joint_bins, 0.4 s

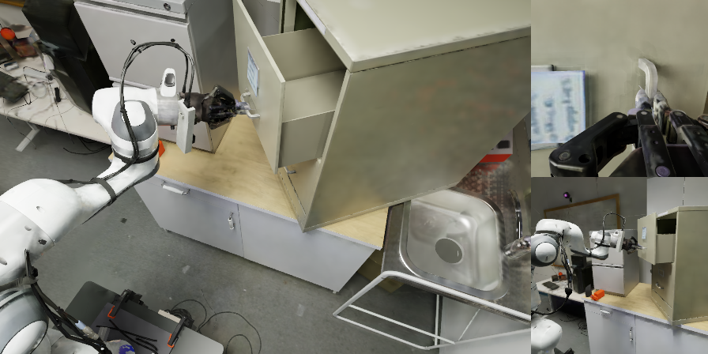R joints 11 -4 -13 -104 -80 133 -2, 686 -184 535, 62 -74 -26, -18 19 -97, 12. Camera 149 -455 1115, 52 21 -83, 40 -92 2

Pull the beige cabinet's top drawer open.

133 111 142 111 130 110 132 0
